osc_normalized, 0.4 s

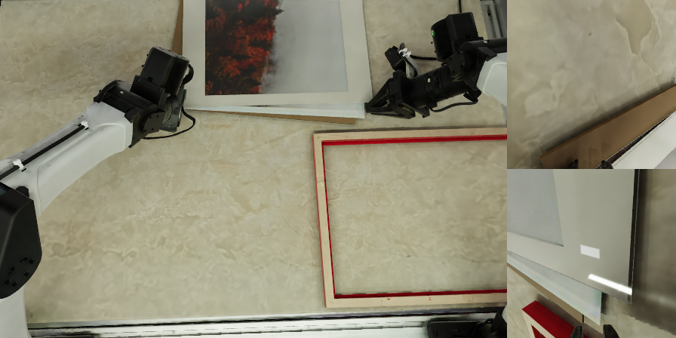R 446 -246 32, 2 64 -77, -5 -77 -64, 15. L 490 166 22, 53 -1 -85, 82 -26 52, 15. Camera 141 9 758, 25 -1 -97, -4 -100 0

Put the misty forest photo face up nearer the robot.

[-0.001, -0.002, -0.052, 0.000, 0.000, 0.000, 0.70, 0.000, 0.000, 0.000, 0.000, 0.000, 0.000, 0.66]
